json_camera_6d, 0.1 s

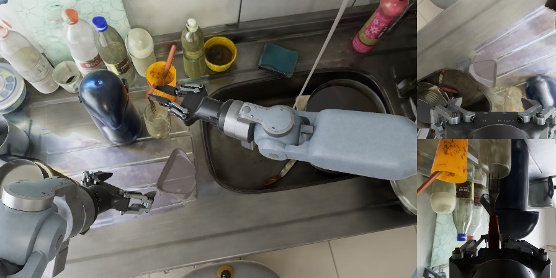R -120 -105 789, -88 -32 36, -43 85 -29, 19. L -152 91 728, 28 -9 95, -91 -33 24, 103. Camera 1112, 0 -33 -95
{"right": {"position": [-0.120, -0.105, 0.789], "rotation": [0.215, 0.409, 0.887, -0.431, 0.855, -0.289], "gripper": 0.019}, "left": {"position": [-0.152, 0.091, 0.728], "rotation": [-0.289, 0.941, 0.175, -0.914, -0.326, 0.241], "gripper": 0.103}}

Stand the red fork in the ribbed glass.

{"right": {"position": [-0.118, -0.092, 0.828], "rotation": [0.219, 0.411, 0.885, -0.424, 0.857, -0.293], "gripper": 0.000}, "left": {"position": [-0.152, 0.091, 0.728], "rotation": [-0.289, 0.941, 0.176, -0.914, -0.326, 0.241], "gripper": 0.103}}
